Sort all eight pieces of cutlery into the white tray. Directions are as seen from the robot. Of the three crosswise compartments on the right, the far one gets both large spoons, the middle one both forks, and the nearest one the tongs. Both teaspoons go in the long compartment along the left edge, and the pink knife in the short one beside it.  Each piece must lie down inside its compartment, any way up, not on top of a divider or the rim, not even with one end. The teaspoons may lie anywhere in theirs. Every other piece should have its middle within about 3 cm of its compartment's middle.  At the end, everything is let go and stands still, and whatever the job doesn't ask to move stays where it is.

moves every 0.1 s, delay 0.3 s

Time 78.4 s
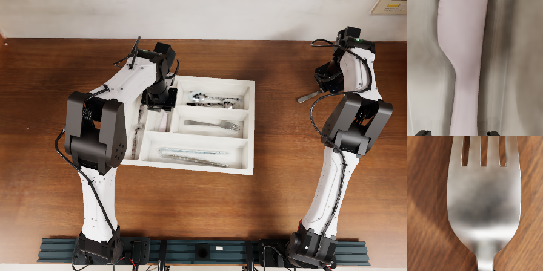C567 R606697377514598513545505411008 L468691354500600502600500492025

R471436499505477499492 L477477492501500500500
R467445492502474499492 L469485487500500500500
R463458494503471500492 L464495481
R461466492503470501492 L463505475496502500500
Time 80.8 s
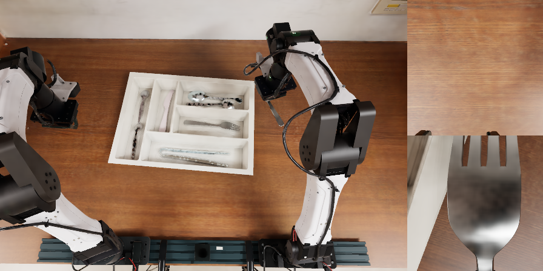C567 R549677355498600504594500534008 L406668327500600499600500495025

R457479487505470508492 L498503503499503499500
R457479486505470509492 L499505503
R457480486505470509492 L499505503
R457480485505470509492 L499505503
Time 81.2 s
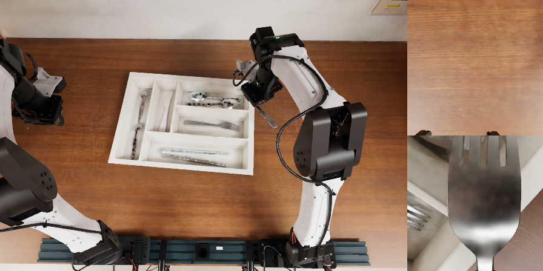C567 R538677351495600503582502557008 L402660326499600500600501493025

R457480485505470509492 L499505502
R457480485505470510492 L500505502
R457480485505471510492 L500503501
R457482484505471510492
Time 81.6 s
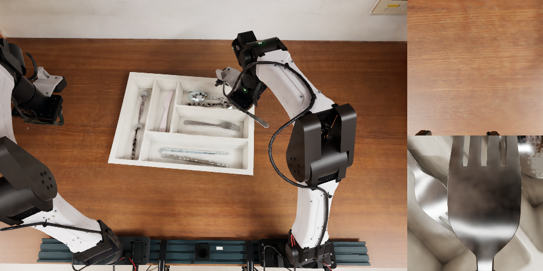C567 R529677348492600501566504575008 L402660326499600500600501492025

R458493484504471510492
R460504484504470510492
R466514485502473509492
R471519486501476508492
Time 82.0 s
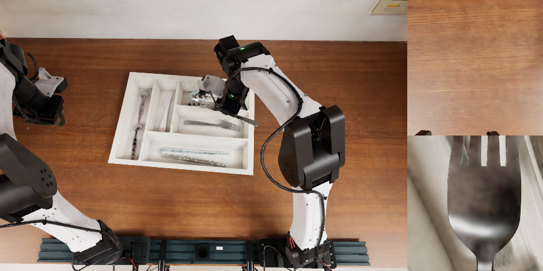C567 R516677343487599500539505592008 L402662326500600499600500491025

R478514489500482507492
R486517491498488505492
R490518494498493505492
R492518496497496504492
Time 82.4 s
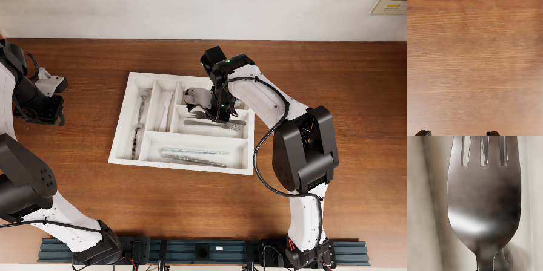C567 R508683341483599501516502599008 L402662326500600499600500491025

R493514495497497504492
R492511496497497504492
R493508497498498505492
R493508497498498505492
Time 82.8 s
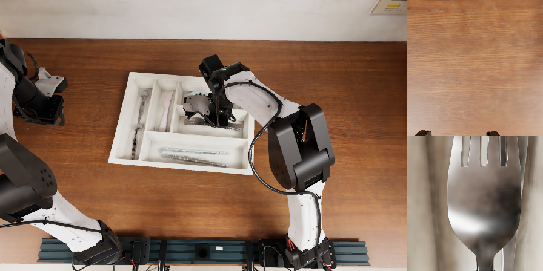C567 R507689340482598500510502599008 L402662326500600499600500491025

R493507497497498504492
R493507497497498504492
R493506499498498504492
R493504499498498505492
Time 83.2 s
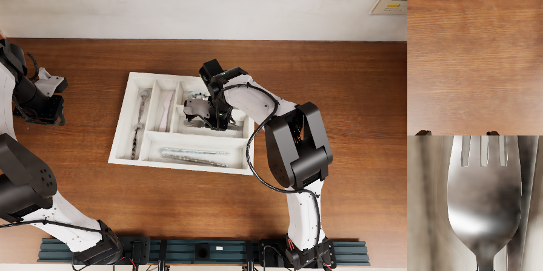C567 R507694339483598499510503599008 L402662326500600499600500491025

R494502498498498505492
R493501498498498505492
R493501497498498504492
R493501497498498504492
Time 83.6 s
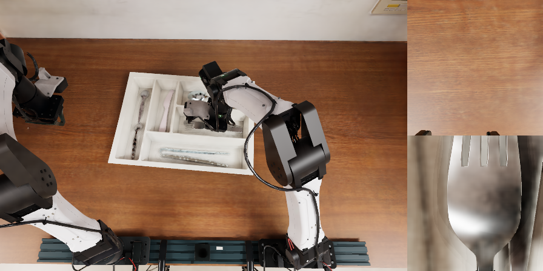C567 R507696339483599498510503599008 L402662326500600499600500491025

R493501498498498505492
R493501498498498504492
R494501497498498504492
R497501497
R498501498
R499502499
hold
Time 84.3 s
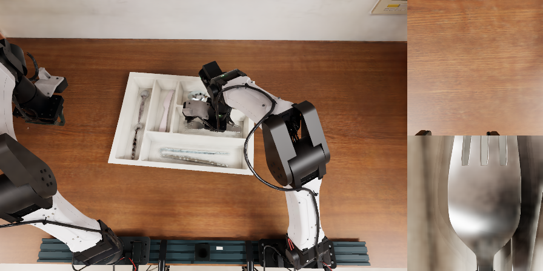C567 R505695339480598498508504600008 L402662326500600499600500491025

hold
hold
R501501500500501499514
R501501500500501499512
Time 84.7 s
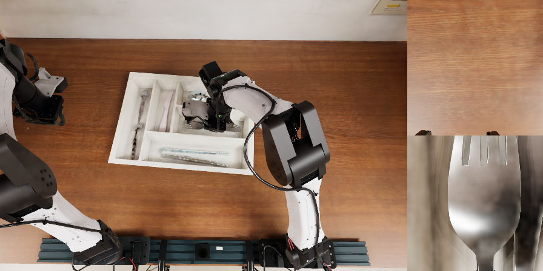C567 R505695339479598497507505600008 L402662326500600499600500491025

R501500501500501499509
R501494503
R501493503
R501493503
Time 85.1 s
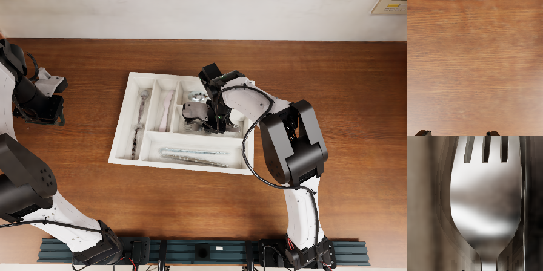C567 R505697338479598495507507599020 L402662326500600499600500491025

R497476508505501502500
R494459513508500503500
R494445514509500504500
R494434515510500504500
R506432511509501503500
R517435508508502501500
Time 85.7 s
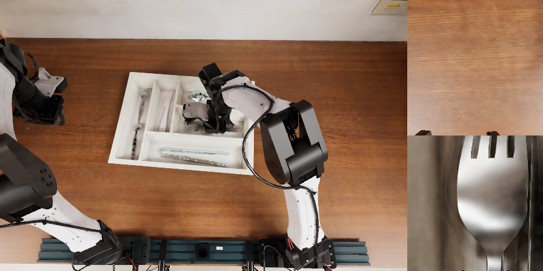C567 R505695338479598494507508599020 L402662326500600499600500491025

R528453502507502499500
R535469502508501498500
R541483495507500496500
R544493488504498494500
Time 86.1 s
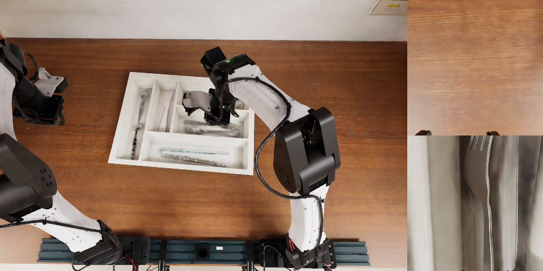C567 R507679337478598497509505599020 L402662326500600499600500491025

R544495488504498494500
R544494490505498495500
R544493490506497495500
R544493489506497494500
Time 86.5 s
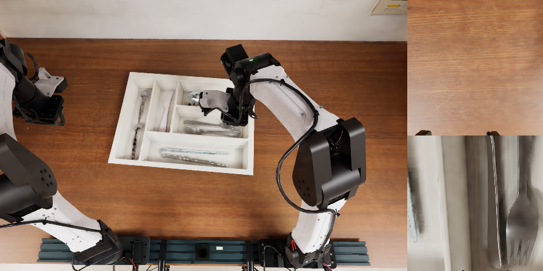C567 R520675334482598499511503599020 L402662326500600499600500491025

R544493489505497494500
R544494489505497494500
R545495489505497494500
R545496488504497493500
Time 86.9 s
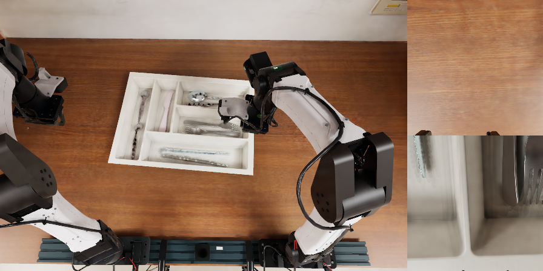C567 R533675329486599501512501599020 L402662326500600499600500491025

R544491487504496493500
R543486486503496493500
R541481484502496493500
R536481485501496494500
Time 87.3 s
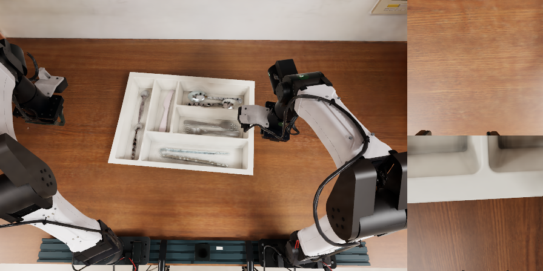C567 R547674324490600502513499599020 L402662326500600499600500491025

R531483487501496494500
R526486489501496495500
R520488492501496496500
R520482491500496496500
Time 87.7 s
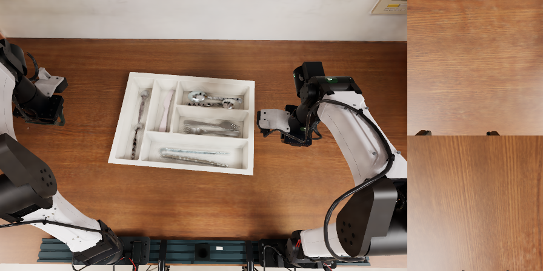C567 R559669319495600502512498599020 L402662326500600499600500491025

R522475489499496495500
R518476496502497496500
R512480505506497496500
R506487505505497497500
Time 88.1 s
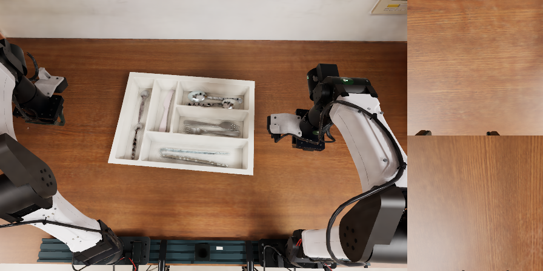C567 R565667314497600497511504599020 L402662326500600499600500491025

R505489504504498497500
R505489504504498498500
R505489504504498498500
R504491504503499498500
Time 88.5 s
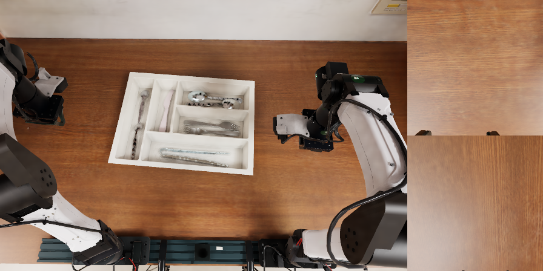C567 R567664313498600497509503599020 L402662326500600499600500491025

R503495502
R502498501
hold
hold
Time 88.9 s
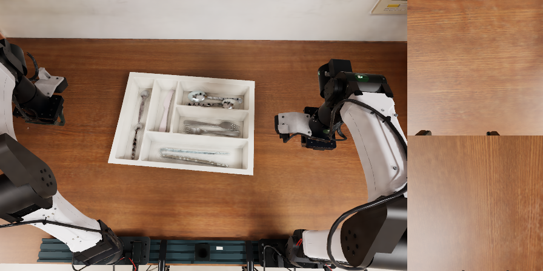C567 R568662314500600499508501600020 L402662326500600499600500491025

hold
hold
hold
hold
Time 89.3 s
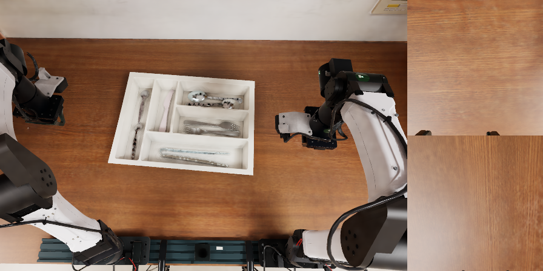C567 R569662314500600500508500600020 L402662326500600499600500491025

hold
hold
hold
hold
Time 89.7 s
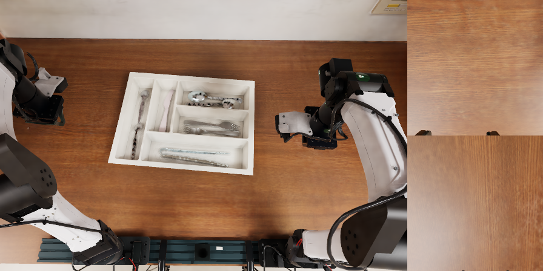C567 R569661314500600500508500600020 L402662326500600499600500491025

hold
hold
hold
hold
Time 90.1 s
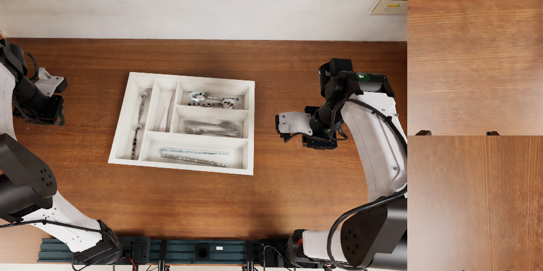C567 R569661314500600500508500600020 L402662326500600499600500491025

done
